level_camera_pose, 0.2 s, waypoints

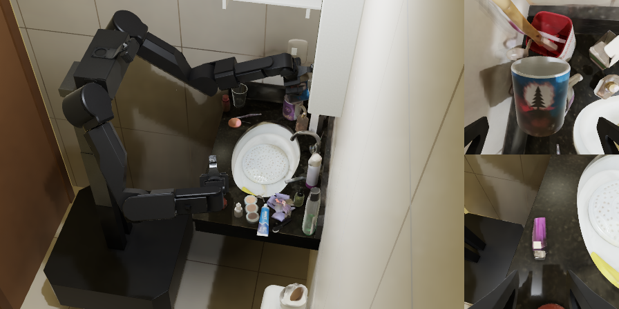R -66 1666 1348, -3 62 78, 100 -2 6, 42. L 263 1543 1744, 38 86 34, 3 36 -93, 100. Base. Camera 1755, 0 75 66, 100 0 0
R483916587497562578600498506042 L566886686538586534503536407100 B500500500

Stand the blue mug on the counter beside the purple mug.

R482919591493560580600500508041 L566886687538585536503538407099
